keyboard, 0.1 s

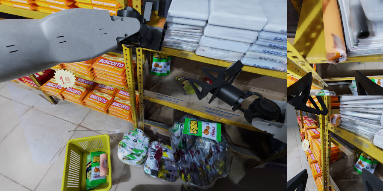R 195 359 358, -67 3 74, 74 0 67, 75. L 32 296 472, 32 61 73, 93 -5 -36, 61. Base. Camera 1241, 0 80 60, 100 0 0

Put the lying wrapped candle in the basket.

L> a1 f4 w6 q1 x1
